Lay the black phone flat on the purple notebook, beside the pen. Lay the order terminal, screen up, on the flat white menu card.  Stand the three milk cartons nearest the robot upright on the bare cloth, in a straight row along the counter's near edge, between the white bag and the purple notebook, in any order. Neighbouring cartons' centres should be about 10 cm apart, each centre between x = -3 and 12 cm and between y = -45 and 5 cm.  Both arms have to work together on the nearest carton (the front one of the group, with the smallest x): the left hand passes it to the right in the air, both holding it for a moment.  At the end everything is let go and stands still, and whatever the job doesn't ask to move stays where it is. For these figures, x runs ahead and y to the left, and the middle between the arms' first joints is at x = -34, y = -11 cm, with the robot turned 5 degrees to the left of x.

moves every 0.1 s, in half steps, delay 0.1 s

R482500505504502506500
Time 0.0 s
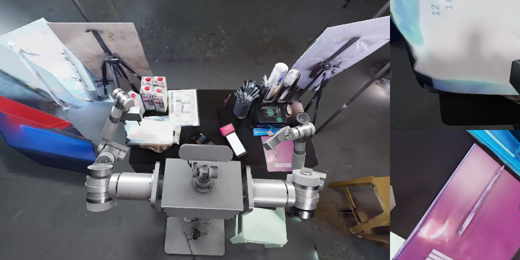C562 R618794391499594534578479558080e647788333 L410794418500600502600500497080e383774369

R462502510507504514500 L506500500
R429506515513506527500 L504500500
R403508520518508537500e462538452
R389510519520508543500e453544434
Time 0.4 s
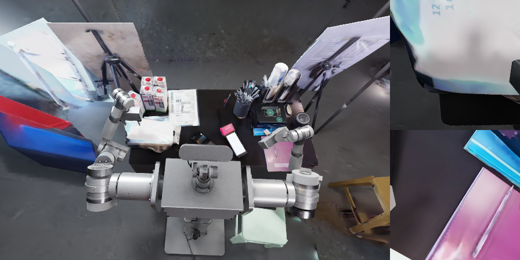C562 R605794396485588544584488552080e641793327 L410795418500600501600500497080e383774369

R389510519520508543500
R385514517518510543500
R383514517518510543500
R404540510516508535500
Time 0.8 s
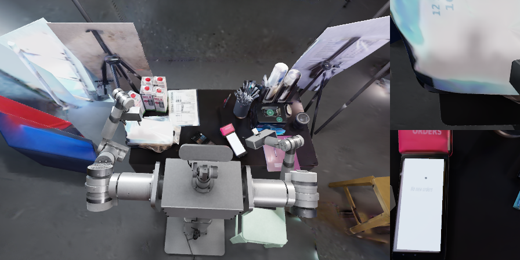C562 R584794401466574558588504547080e631801313 L410795418500600501600500497080e383774369

R426568505509506528500
R460572494501504516500
R487560489496500506500
R500532494
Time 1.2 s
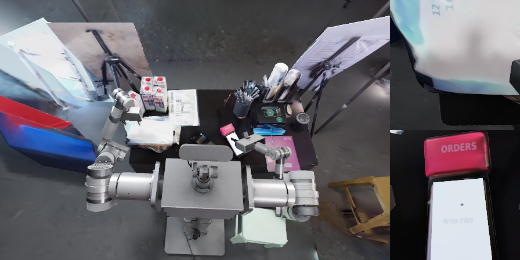C562 R572805403457563565588515544080e621805293 L410795418500600501600500497080e383774369

R500512496
hold
hold
R496518510
R495536518
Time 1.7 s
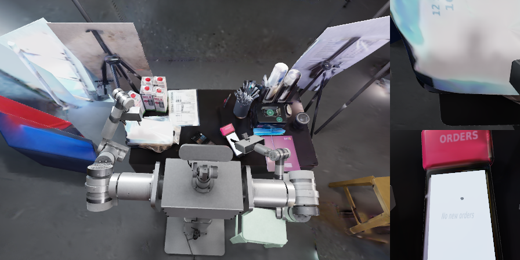C562 R572807403457563564588515544080e621805291 L410795418500600501600500497080e383774369

R494550510
R498556500
R498548496
R498536494
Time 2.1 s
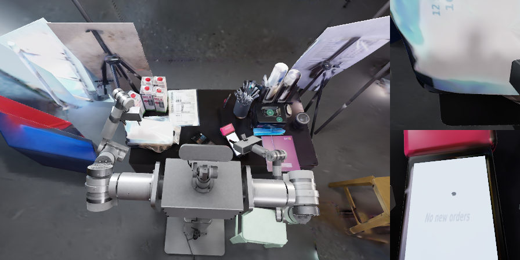C562 R572816406457563565588515544080e620805287 L410795418500600501600500497080e383774369

R490518492
R481508489500502500500
R482504493502504496500
R488508495502504494500
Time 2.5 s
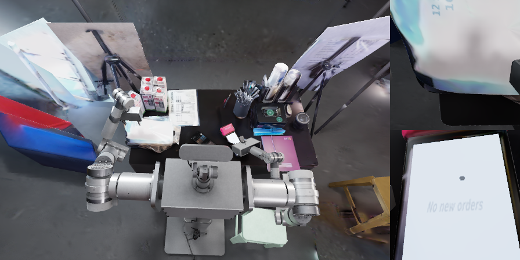C562 R570820404458563565589514544080e618805284 L410795418500600501600500497080e383774369

R492510496504502490500
R494512496505500488500
R494510498507500488500
R496512498507500486500
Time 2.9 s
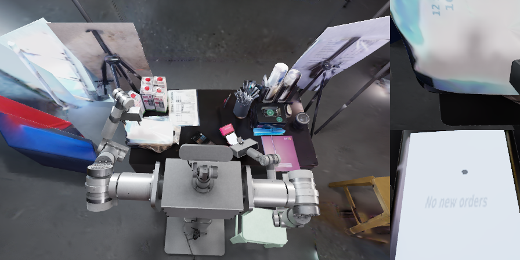C562 R569822404464564568590505543080e616805282 L410795418500600501600500497080e383774369

R496508496504500492479
R496504496500500498479
R500502500500500500483
R500500500500500502482
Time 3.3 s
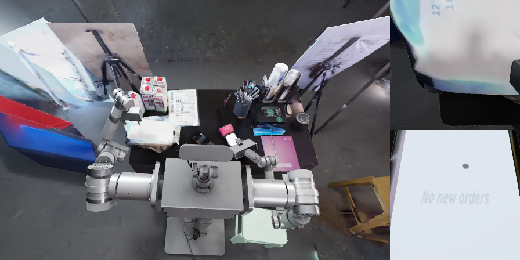C562 R568823404468564570590499543078e615805280 L410795418500600501600500497080e383774369

R500502498498500500482
R500502500
hold
hold
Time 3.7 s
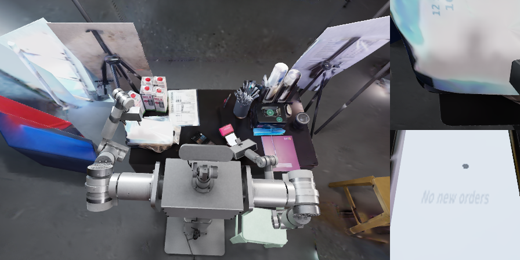C562 R568823404468564569590499543078e614805280 L410795418500600501600500497080e383774369

hold
R504480494
R505462488
R470448491
R432442495502502500490
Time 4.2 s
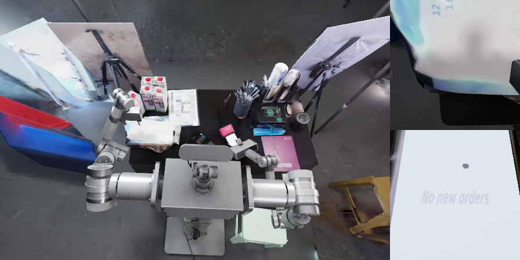C562 R568819401468566568590499543078e612805281 L410795418500600501600500497080e383774369

R392456507
R373478514502502504490
R367486526
R370488536500502502490
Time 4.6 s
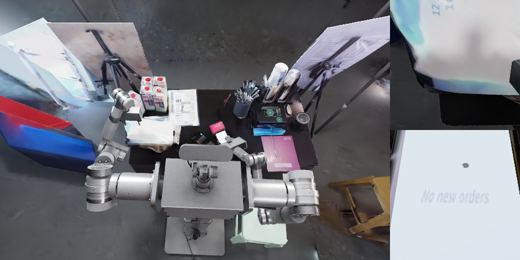C562 R548813403470565570592499540078e595805287 L410795418500600501600500497080e383774369

R381488558
R385490569500502502490
R402490589e461484608
R412490598502502502490e484482625
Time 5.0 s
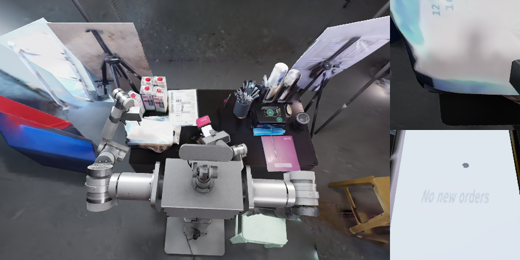C562 R525813416472565570593500537078e578801299 L410795418500600501600500497080e383774369

R429490611
R431490611502502500490
R427490607e480452623
R427490607502502500490e490444631
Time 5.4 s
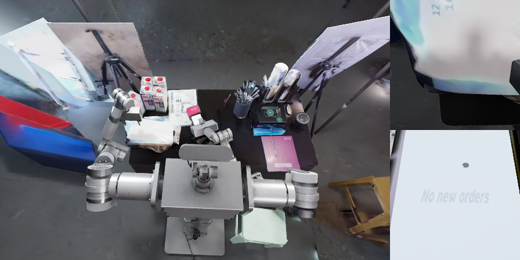C562 R510814437473565571593501535078e572795321 L410795418500600501600500497080e383774369

R433488613
R431486611502502498490
R431496601
R432504597502502500490e475390615
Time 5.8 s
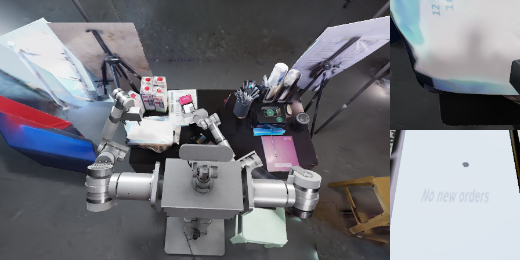C562 R496815459475565572594500533078e567782344 L410795418500600501600500497080e383774369

R457520560e498422586
R494522538504500494490
R499518512
R504504506
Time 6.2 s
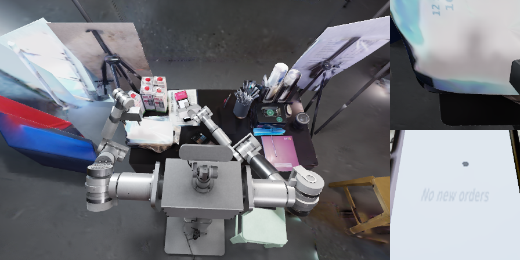C562 R489820470476565572595501532078e565768358 L410795418500600501600500497080e383774369

R498496502
hold
hold
hold
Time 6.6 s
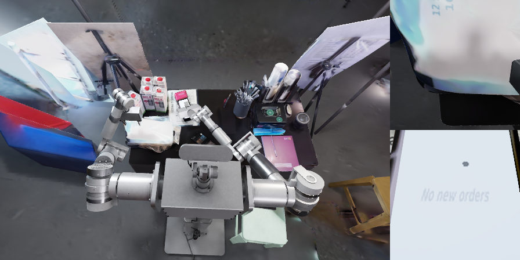C562 R489820470476565572595500532078e565768359 L410795418500600501600500497080e383774369

hold
R500506500
R500512500
R500516500
R500516500
R502510502502500500514
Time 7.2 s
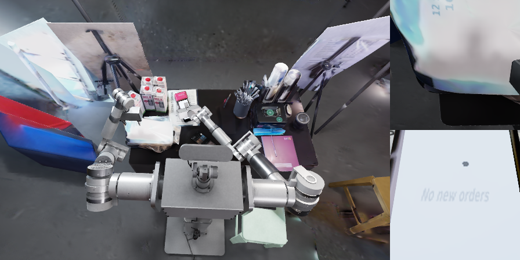C562 R489822470476564572595500532078e565767359 L410795418500600501600500497080e383774369

R502504500
hold
hold
hold
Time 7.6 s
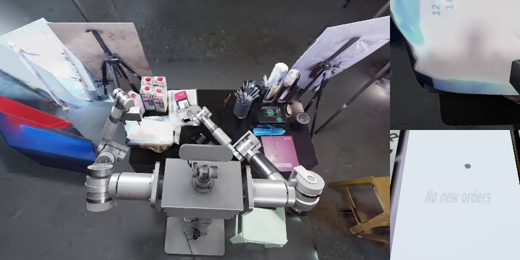C562 R488822470475563573595500532081e566767360 L410795418500600501600500497080e383773369

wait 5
R504484502 L502480504
R508468504 L502458508
R511442487 L503420518e484436547
R515424469 L503392524e481410561
R525428441490492494500 L496378536504510500500
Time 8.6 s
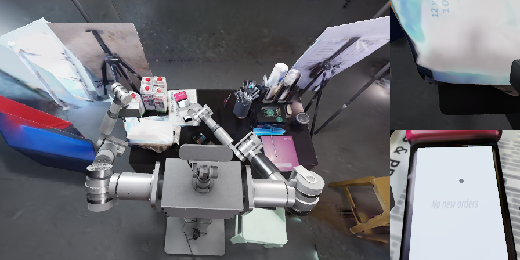C562 R490814468475564573595500532081e569769360 L411783420501600501600499497080e382766375

R538438418481486487500 L500378542504522498500
R550460408473482483500 L500418542506536496500e459406532
R553484399467476477500 L498456538506548494500e434422509
R555492397465476476500 L481480531504548496500
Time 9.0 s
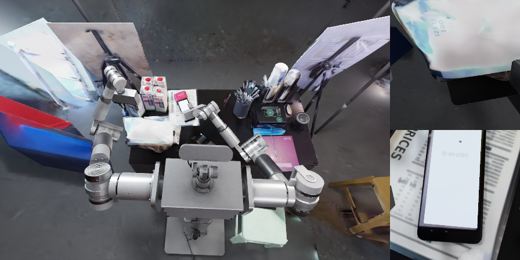C562 R498805449476579557590495544081e576772361 L412764428505600503597496475080e378747384

R555490399465476476500 L487486533506548496500
R555490399465474476500 L491492530504550494500e464460496
R553490399465476476500 L493492530504550494500e466458498
R553492397465476476500 L487490531504548496500
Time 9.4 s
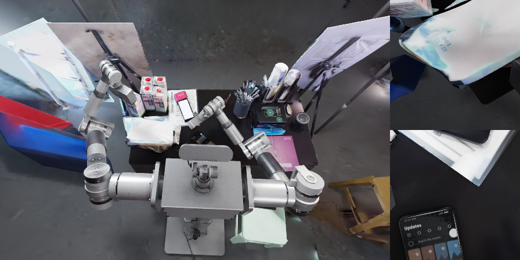C562 R510804426485595529579494562081e579770364 L411762434511599503579493439080e370739384

R553492397463474476500 L491490530504550494500
R542524418471480481500 L493490530504550494500
R533556436479484485500 L495492530504550494500
R518562461488492491500 L495492530504550494500
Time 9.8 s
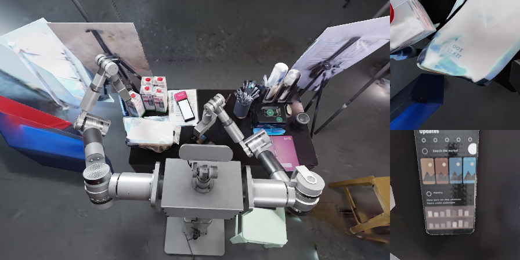C562 R521808405499600503566499576081e579769365 L409760441516599500545493411080e368732385

R506552490 L495490530504550494500
R502528498 L495490530504550494500
R502510498 L497490530504550494500e529478519
L497490530504550494500e533478521
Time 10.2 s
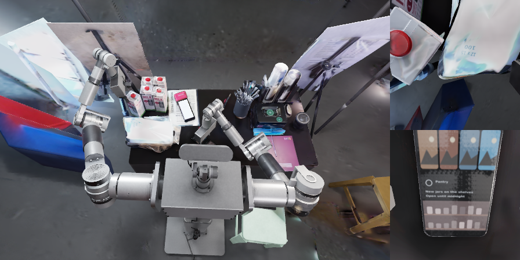C562 R522815403500600501565499576081e580772363 L408759447520598496511494401080e370726387

L503490530504550492500
L499490530504550492500
L497488530504550494500
L497518526504542496500
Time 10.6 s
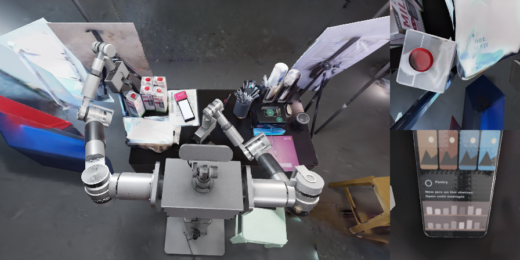C562 R522815403500600501565499576081e580772363 L407758453523597490467498406080e376720391

L501548522502536496500e535506512
L500558510500520498500e524530507
L508554502
L502532498
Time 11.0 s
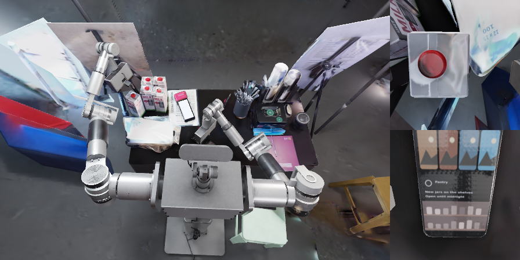C562 R522815403500600501565499576081e580772363 L408766456522597487452500412080e381719393

L500510498
hold
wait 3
R498512502 L498506510504500506500
R494524504500504500500 L499512520507500514500
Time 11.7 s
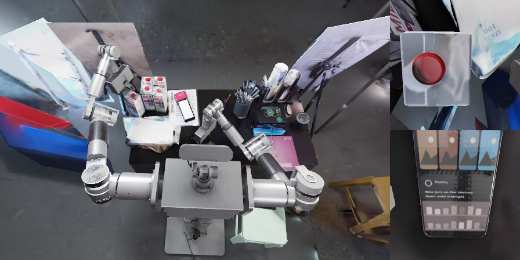C562 R522815404500600501565499576081e580773362 L407769457522597488452500412080e381722392

R496538502 L501530520507500516500
R498548500 L503546518507502514500
R500540498 L500550508504502506500
R502526496 L502544500e510538496
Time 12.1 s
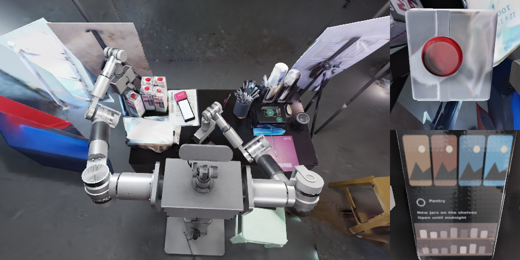C562 R521823404500600501566499575081e580775361 L407775461513599493452500412080e383725393

R502520498 L500544498e512536497
R500518500 L506544498
R500510500 L502540498
L500536498
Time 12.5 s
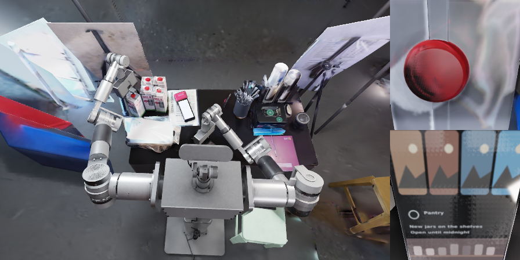C562 R521827404500600501567499575081e581776359 L407784461512599493452500412080e383731392

R500500500500500500477 L500522498498500500474
R500500500500500500477 L500508498498500500474
R500500498500500500484 L500500500500500500487
R500500500500500500484 L502500500500500500488
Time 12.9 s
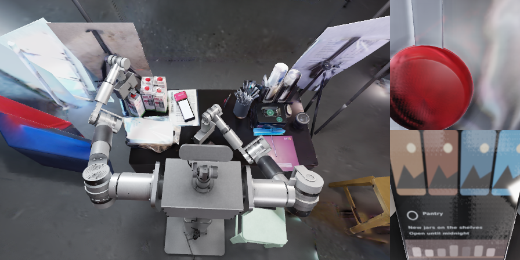C562 R521827404500600501567499575074e581776359 L407787461513599493452500412066e384733392

R500500500500500500484 L500500500500500500488
L500500500500500500489
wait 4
R506482500 L500480500
R514464499 L500460500
R544448496500504502490 L500422502
R572434495500510502490 L500392504
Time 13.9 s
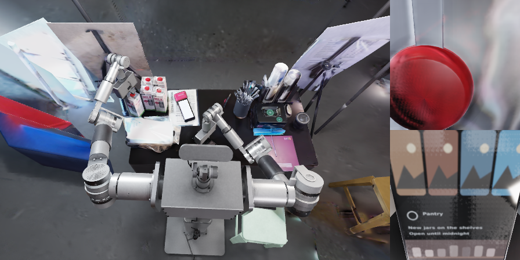C562 R524822403501600500566499575074e583776360 L407783460512599492452498412065e384731392

R600458493502516500490 L511408477502496500490
R614484493502520500490 L524436447502494500490
R624500488500522500490 L559474437502492500490e510562492
R626500488500524500490 L591500440502486500490e538572494
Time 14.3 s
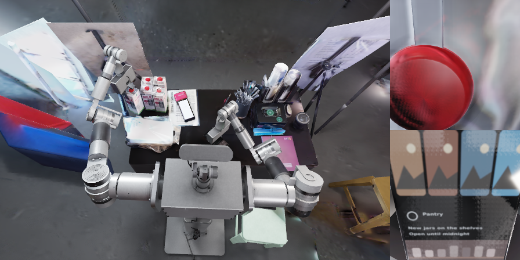C562 R547814401500600501576499565074e599781359 L412766451511599493458498409064e385730392

R626502486500524500490 L613510443502488498490
R624502488500522500490 L609510441500490500490
R626500488500522500490 L611508439500488498490
R626500486500522500490 L613508439500488498490
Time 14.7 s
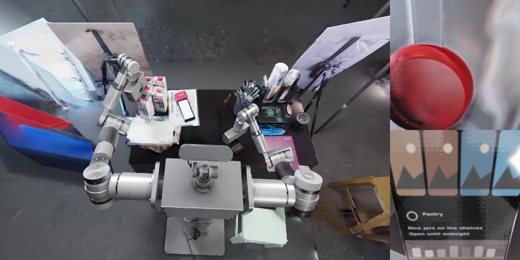C562 R569814398500600501584500554074e614785354 L432767441512599494467499406064e393741392

R626500486500524500490 L611508439500488498490e548528500
R626500486500524498490e601498467 L613506439502488498490e544518500
R626500486500522498490e605492465 L605504439502488502490
R629498486500522498490 L609506439500488500490
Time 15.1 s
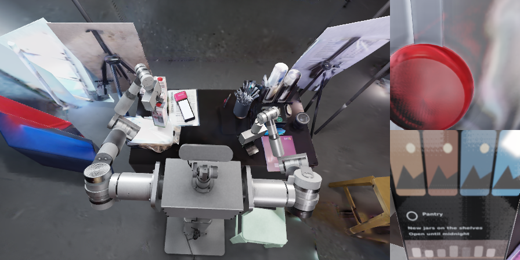C562 R597814395500600500592500538074e635786346 L457769427512599497480499402063e405747391

R627498486500524500490 L611506439500488498490e560508499
R627500484500524500490 L611504437500488498490e552496502
R627500484500524498490 L605504439500488500490
R625498484500522498490e588474448 L609504439500488500490
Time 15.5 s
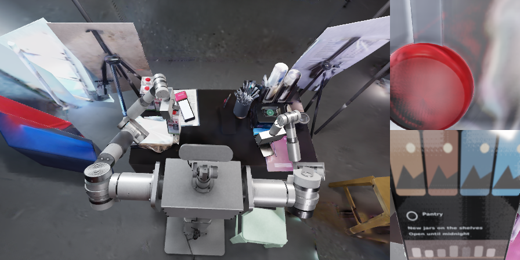C562 R619813392500600500597500524074e650784338 L477770416513599498490499401063e417749391

R625498484500522500490e588468446 L609504437500490500490e560484501
R631498484498524498490 L607502437500490500490e552474504
R617518483498522498490 L570500461502492502490
R603536485500518498490 L551500472502496500490
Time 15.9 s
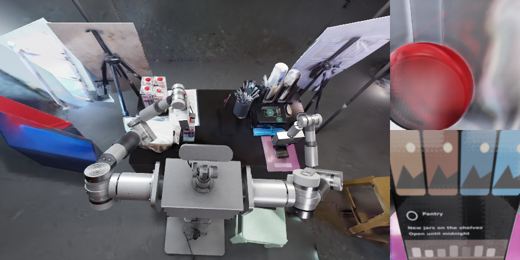C562 R646814390500600501600500507074e666780326 L499771403513599499499499400063e430747391

R561544487498512500490 L525500485
R526546491 L510500494e492486506
R504528496 Le486486509
R500508496 L496498504
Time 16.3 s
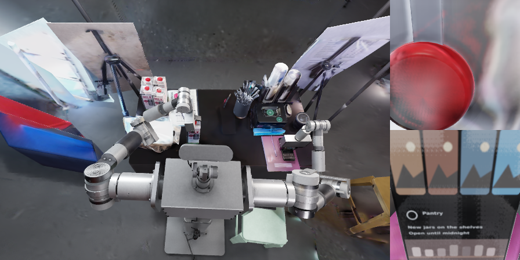C562 R655822388500600500600500502074e670779319 L503771401513599500501500400063e433745391

hold
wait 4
R500506500
R500512500
R500516500
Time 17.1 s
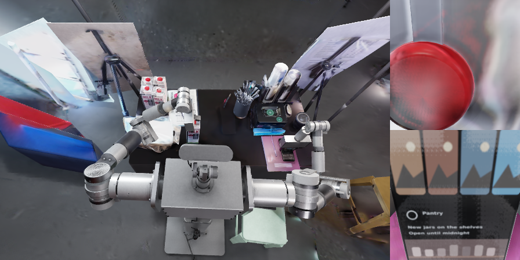C562 R655823388500600500600500502074e670779318 L502771402513599500501500400063e432745391

R500516498
R500510498500500500514
R500504498500500500506
hold
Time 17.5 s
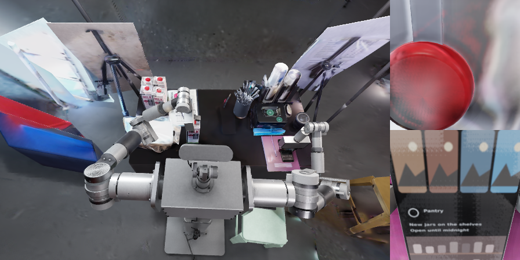C562 R655825388500600500600500502078e669780317 L502771402513599500501500400063e432745391

hold
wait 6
R496480500
R492460502
R480424507504498502500
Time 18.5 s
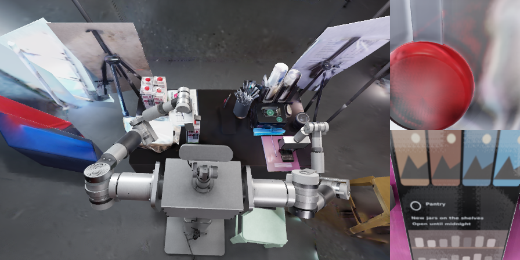C562 R654823387500600499600500502080e669780318 L502771402513599500501500400063e432745391

R470398509506496504500
R441406517515484511500
R413422520523474521500
R401450517527470527500
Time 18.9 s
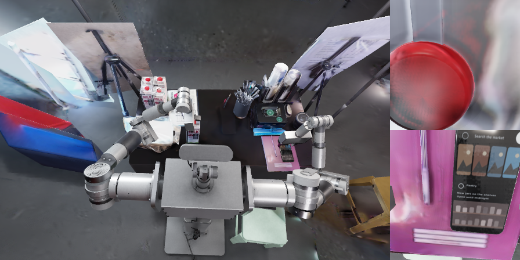C562 R642803390491599508599508513080e668778324 L502771402513599500501500400063e432745391

R397470515529468529500e489518478
R394480511527466529500e485524471
R398480509527466529500
R394480509527466529500
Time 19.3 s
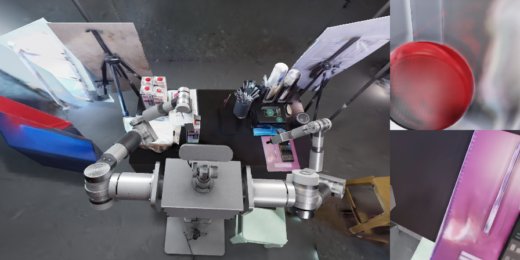C562 R619797393466591524588523541080e664782321 L502771402513599500501500400063e432745391

R396482509527468529500
R394480509527468531500
R394480509525466531500
R394480509525466529500
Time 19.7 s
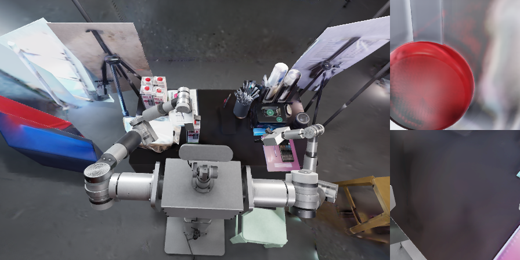C562 R597792396441575529568528568080e656789318 L502771402513599500501500400063e432745391

R394480509525468529500
R392478509525468531500
R392478509527466531500
R392478509527466531500
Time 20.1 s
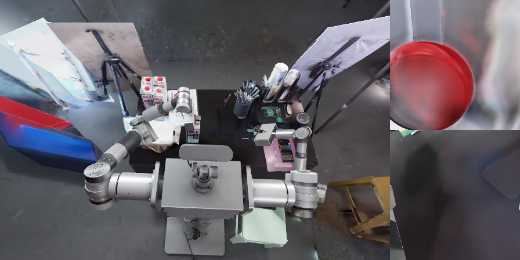C562 R578788398422557526546524585080e645795318 L502771402513599500501500400063e432745391

R392478509525466531500e417524524
R390476511525466531500e413518534
R388472511525466531500
R384478509523468527500
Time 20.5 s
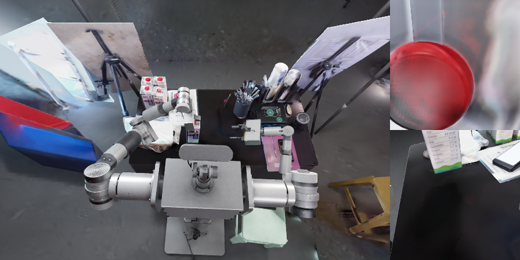C562 R556784400407534513518512598080e630799322 L502771402513599500501500400063e432745391

R378484510521472525500
R376494506513482517500
R378504502504490510500
R410506498502494504500
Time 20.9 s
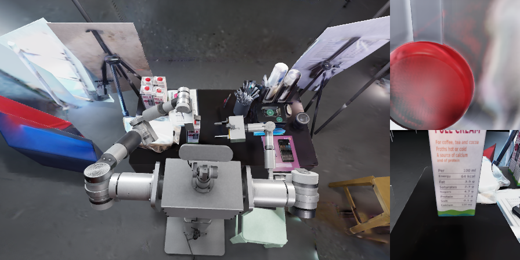C562 R532782402402519501501500600080e615800328 L502771402513599500501500400063e432745391

R438506497
R470504497
R490500498
hold
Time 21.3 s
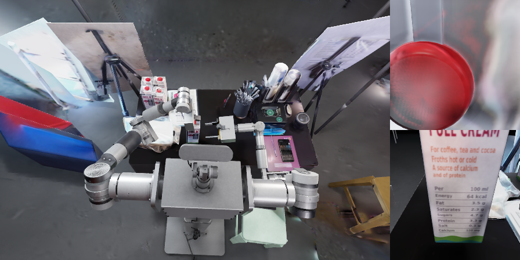C562 R521783401402518499499500600080e607800329 L502771402513599500501500400064e432745391

hold
R484504503
R468510505
R450512502
R440512501
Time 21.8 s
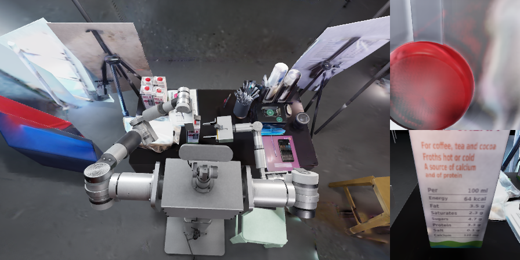C562 R517785402402518500500500600080e605799330 L502771402513599500501500400064e432745391

R442508499
R448506498
R456504500
R462504498
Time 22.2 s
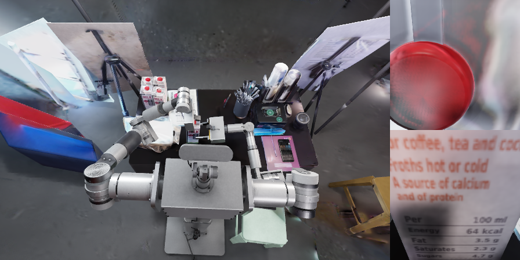C562 R506787403402518500500500600080e599799330 L502771402513599500501500400064e432745391

R478502499500500500474
R492500498500500500474
R500500500500500500487
R500500500500500500490
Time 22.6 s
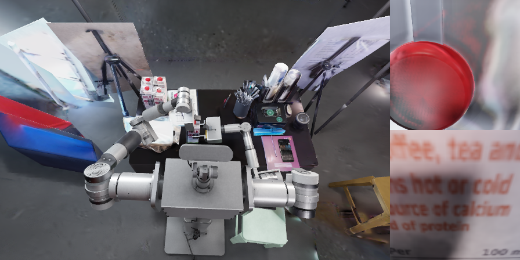C562 R502787402402518499499500600063e597799330 L502771402513599500501500400064e432745391

R500500500500500500491
R500500500500500500491
R500500500500500500491
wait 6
L500500500500500500516
L500500500500500500516
